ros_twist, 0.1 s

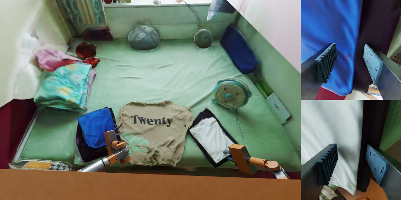R 364 -496 25, 41 28 -87, -75 -44 -50, 41. L 397 304 79, 31 51 -80, -82 -28 -50, 39. Base. Camera 61 0 1010, 61 2 -79, 3 -100 -1

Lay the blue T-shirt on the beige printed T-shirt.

right_twist: {linear: {x: 0.000, y: 0.000, z: 0.000}, angular: {x: 0.00, y: 0.00, z: 0.00}}
right_gripper: {position: 0.039}
left_twist: {linear: {x: 0.003, y: 0.001, z: -0.001}, angular: {x: 0.00, y: 0.00, z: 0.00}}
left_gripper: {position: 0.038}
cmd_vel: {linear: {x: 0.000, y: 0.000}, angular: {z: 0.00}}
